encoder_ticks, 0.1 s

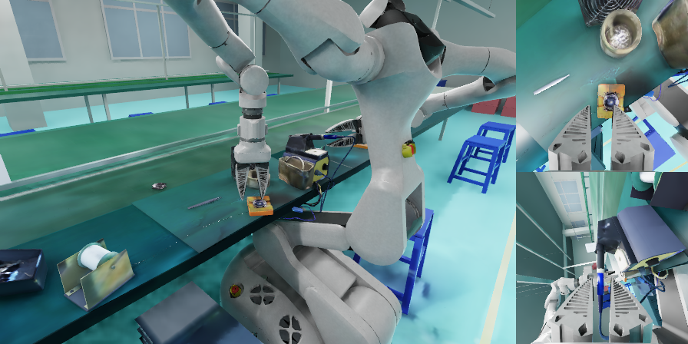R joints -158 -35 50 -136 125 -59 24, 174 -124 177, 47 87 -15, -23 -4 -97, 40. L joints -77 56 161 -148 -142 42 41, 238 209 56, 0 0 -100, -62 -78 0, 51. Camera -287 745 462, 62 -67 -40, -73 -69 1
246,1648,2617,502,3467,1372,2324,40,1172,2681,3882,359,435,2531,2516,51

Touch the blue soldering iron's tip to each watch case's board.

248,1646,2614,499,3470,1378,2321,41,1159,2716,3879,370,427,2570,2531,56
